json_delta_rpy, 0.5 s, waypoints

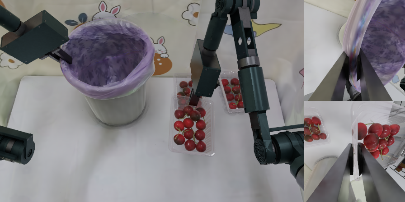R 485 -113 226, -38 12 -92, -92 -6 38, 6. L 555 265 277, 12 -46 -88, 23 -85 48, 8. Camera 63 -33 942, 49 5 -87, 10 -100 0

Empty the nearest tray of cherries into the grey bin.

{"right": {"position": {"x": 56.6, "y": 67.9, "z": 120.2}, "rotation": {"roll": 15.3, "pitch": 1.4, "yaw": -20.8}, "grip": 0.04}, "left": {"position": {"x": -0.1, "y": 0.1, "z": 0.0}, "rotation": {"roll": 0.1, "pitch": 0.0, "yaw": 0.0}, "grip": 0.04}}
